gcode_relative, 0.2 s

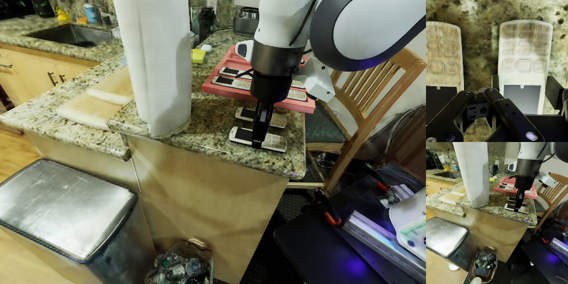R 311 319 16, 0 -1 -100, -72 70 0, 55. Camera 31 608 335, 64 -38 -66, -46 -88 6

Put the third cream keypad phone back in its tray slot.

G91 G1 X1.8 Y-0.2 Z18.2 A0.0 B-0.1 C0.5 S14.5
